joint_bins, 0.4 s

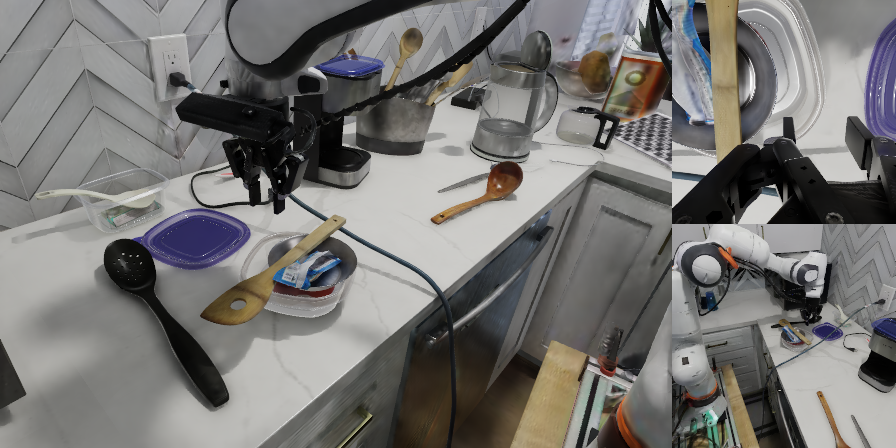R joints 1 6 6 -107 -1 113 90, 581 73 125, -2 0 -100, 99 12 -2, 41. Camera 159 509 468, 47 -70 -53, -81 -58 6

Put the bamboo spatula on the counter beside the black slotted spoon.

128 113 127 114 130 128 129 122
